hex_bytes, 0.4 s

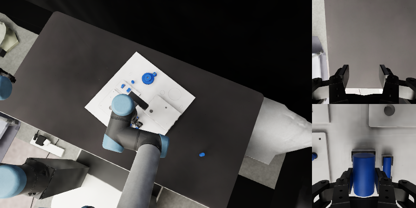R -112 1071 195, 0 100 0, 77 0 -64, 31. L -625 945 348, 0 100 0, 92 0 -38, 44. Camera 1130, 0 97 24, 100 0 0

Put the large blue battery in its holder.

8057FE82C800800800FFF8008008008008008007A7
